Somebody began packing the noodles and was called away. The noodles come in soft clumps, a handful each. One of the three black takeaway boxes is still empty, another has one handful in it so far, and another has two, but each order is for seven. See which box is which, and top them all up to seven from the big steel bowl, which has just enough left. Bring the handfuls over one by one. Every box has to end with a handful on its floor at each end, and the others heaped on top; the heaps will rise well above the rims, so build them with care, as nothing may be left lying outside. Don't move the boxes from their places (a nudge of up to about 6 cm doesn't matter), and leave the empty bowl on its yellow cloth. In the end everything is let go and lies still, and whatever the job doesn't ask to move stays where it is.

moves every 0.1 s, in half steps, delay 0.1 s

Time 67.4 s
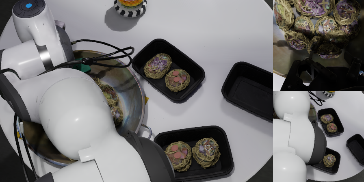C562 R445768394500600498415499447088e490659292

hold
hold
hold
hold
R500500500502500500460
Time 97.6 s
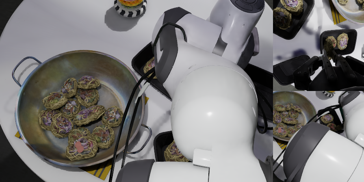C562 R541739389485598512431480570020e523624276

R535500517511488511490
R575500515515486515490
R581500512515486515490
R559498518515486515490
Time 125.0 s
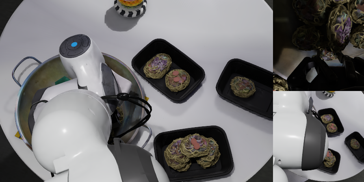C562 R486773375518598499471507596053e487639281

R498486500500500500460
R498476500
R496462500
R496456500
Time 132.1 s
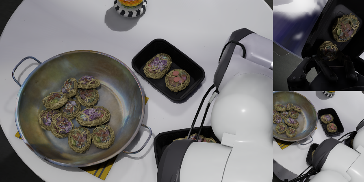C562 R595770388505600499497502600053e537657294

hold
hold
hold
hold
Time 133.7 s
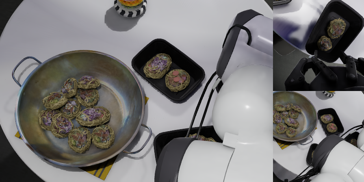C562 R591753388503600499499501600066e534647290

R428480479498508498500
R436500480500508498500
R463498488
R457490486500504500500
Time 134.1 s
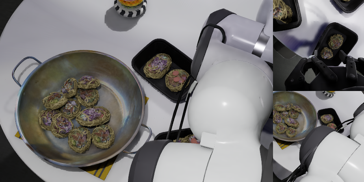C562 R576748385503600499504501600066e526637286

R447492485498508500500
R427494481498510500500
R451494489
R459494486500506498500
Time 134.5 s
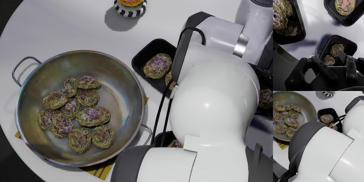C562 R564746383503600498509502600066e520632283

R455496484500508500500
R425492483500508500500
R449492487500506498500
R461496486500508498500
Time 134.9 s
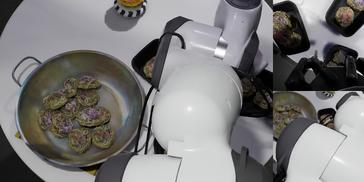C562 R553745381502600498514502599066e516628280

R453496484500510500500
R427492483500510500500
R449492489500506498500
R461496488500506498500
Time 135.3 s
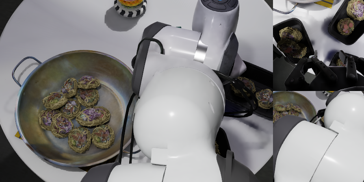C562 R543744378502600498520502598066e512625277

R453496486500510500500
R425492481500510500500
R449494487500506500500
R463496488500506498500
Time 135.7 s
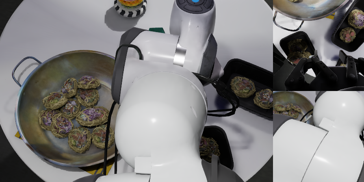C562 R530743376502600497526502597066e507622273

R455494488500510500500
R433492486500510500500
R431492483500508498500
R443494483500510498500
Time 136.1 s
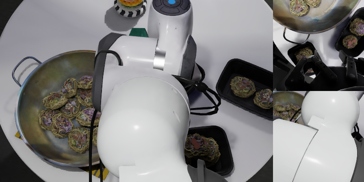C562 R519741373502600497532502595066e504620270

R453494486500508500500
R447494485500506500500
R447494485500508498500
R459496488
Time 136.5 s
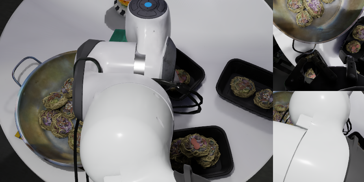C562 R508740371502600497537502593066e501619267

R459494490500504500500
R463496490500506500500
R445494487500506500500
R439494484500506500500
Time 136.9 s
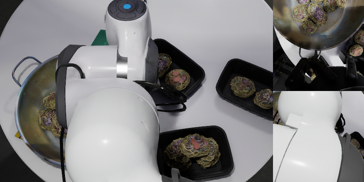C562 R498739369502600497541502591066e499618265

R455494486
R461494488500504500500
R461494488498504500500
R463496488498504498500
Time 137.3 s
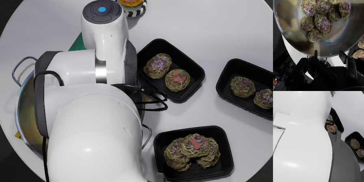C562 R489738367502600498543502590066e497617263

R480496494
R484498496
R484498495
R482498494500502500500
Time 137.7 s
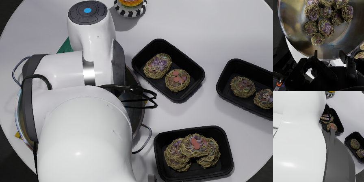C562 R483738366502600497545502589066e495617262

R486498495
R490498497
R488498495
R484498495
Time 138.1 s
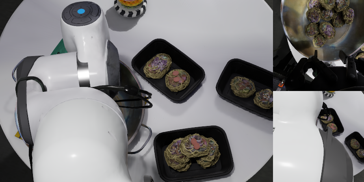C562 R480738365502600497546502589066e494617262

R486496495
R494498497
hold
hold
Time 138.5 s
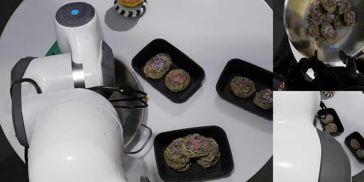C562 R478737364502600497546502589066e494617261

hold
R478520496505496509522
R454540496510492519522
R462538494509494515519
R470534495510492517510
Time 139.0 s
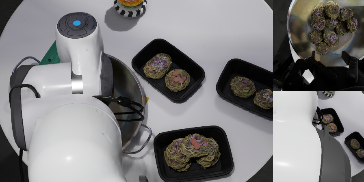C562 R473741364496600500543501590078e494617262

R460530500514488523500
R452544495519486530500
R458546494519486528500
R458540500520486526500
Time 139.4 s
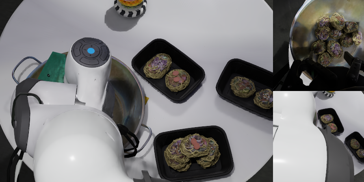C562 R465748363481598508536499593088e495617263

R462540500518488524500
R466540503516490520500
R468540503514492517500
R473536508511496511500
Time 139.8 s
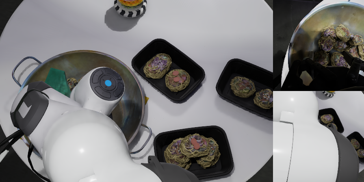C562 R456757363463591518527492596088e498621269

R477534510507498507500
R481534508
R483530508
R493518507
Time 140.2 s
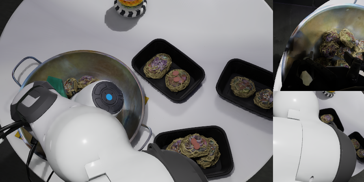C562 R452764364458589521526489596088e498626274

R493514507
R493514505
R494518503
R496514504
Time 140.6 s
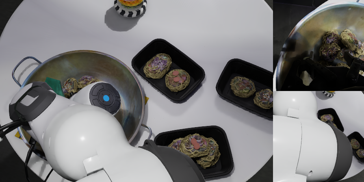C562 R450768365458588521526489596088e497629277

R496510504
R495510506
R496516504
R496514504
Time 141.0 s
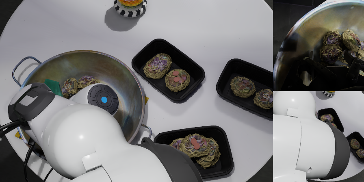C562 R449770365458588521526489596088e497631278

R498506502
hold
hold
hold
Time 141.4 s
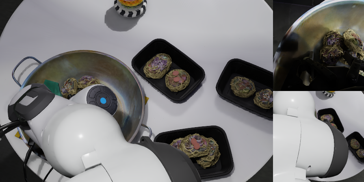C562 R449771366459588521526489596088e496632279

hold
hold
hold
R500500500500500500460
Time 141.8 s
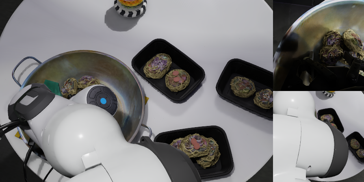C562 R449771366459588521526489596088e496632279

R500500500500500500460
R500500500500500500460
R500500500500500500460
R498504496498498502460
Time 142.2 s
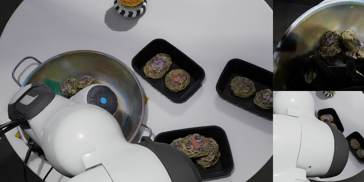C562 R449771366459588522526488596062e497632279

R499506494498498502460
R499504494498500500460
R501502494498500500460
R503492494498500500460
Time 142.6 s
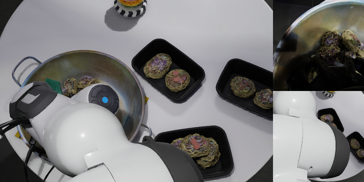C562 R449771366458588522526489596057e497632279

R505484492
R509470493
R510462497
R515450495498500496490
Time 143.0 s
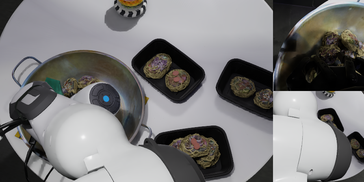C562 R450767365458588521526489596057e497629277

R519444494499500494490
R533432495493500485490
R549426497490500479490
R568428504485500472490
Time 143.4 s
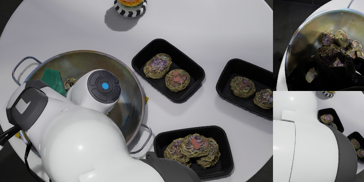C562 R455755365464591519525490596057e498621269

R574432507485500472490
R577438511485500472490
R573436513488500477490
R541460508493500487490
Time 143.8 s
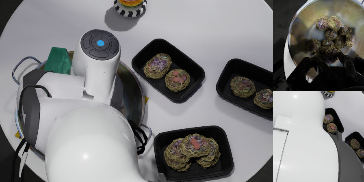C562 R468743366479597510523494597056e498616262

R514486501
R498506500
hold
R502494504
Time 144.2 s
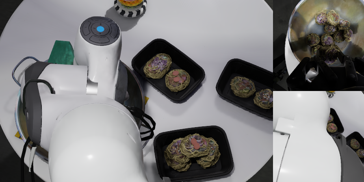C562 R473739367484599507522496597056e499615261

R502494502
hold
hold
hold
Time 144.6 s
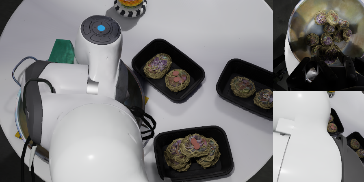C562 R473738367484598508522496597056e499615261

hold
R530502505
R559504512500498498490
R565506512
R559506512500496498490
R555508513500494498490
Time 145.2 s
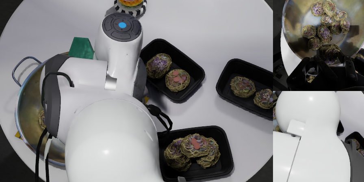C562 R483739369485599507522496597056e502615262

R571508517
R549504511
R539502510498496498490
R545506512498494498490
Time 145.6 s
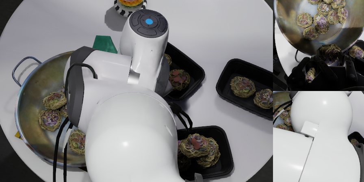C562 R496740371486599507519496598056e505616264

R575508517498496496490
R553506511
R539504510500496498490
R545506512500494498490
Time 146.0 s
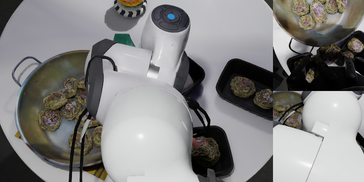C562 R507741373488599506517496599056e507617267

R577508517500494498490
R553504511
R539502512498496498490
R545506512498494496490
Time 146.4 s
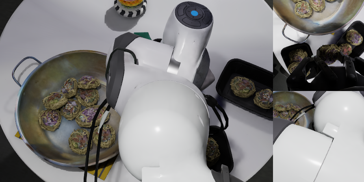C562 R519742375490599505513496599056e510619270

R575510515498494496490
R551506511
R541502512500496500490
R547504514500494498490
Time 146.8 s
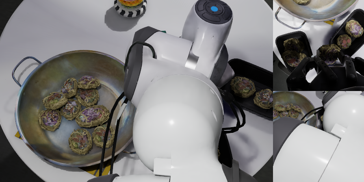C562 R530743377492600504511497599056e512621272

R575510515498494496490
R551508511
R539504512498496498490
R549504513498494498490
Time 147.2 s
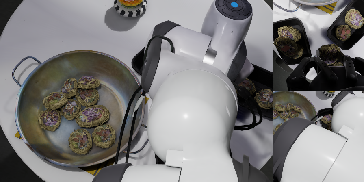C562 R541744380494600503507497600056e516624276

R577508515498494498490
R551506511
R537504514500496498490
R545506514
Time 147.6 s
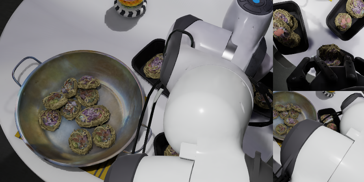C562 R553744382495600502504498600056e519627279

R569508515498496496490
R573510513498494498490
R561504518498494498490
R545504512
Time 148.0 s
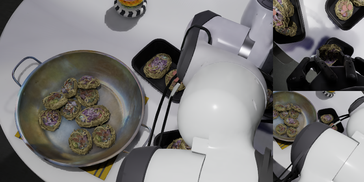C562 R566746384498600502501498600056e523632283

R553508511498498498490
R559508514500496498490
R543506512
R541510510498498500490
